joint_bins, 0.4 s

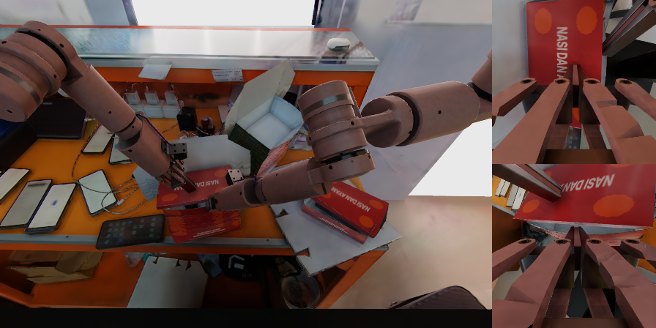R joints 7 90 11 -95 60 66 98, 347 79 162, 35 57 -74, 41 -81 -43, 0. L joints -27 60 4 -112 -104 63 -21, 385 130 183, 13 -31 -94, -97 -23 -6, 0. Torso joints 101. Base. Head 0 46. Camera 58 0 595, 69 0 -72, 0 -100 0

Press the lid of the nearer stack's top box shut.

129 128 128 124 130 131 131 0 128 128 128 128 128 128 128 0 128 128 128 128 128 128
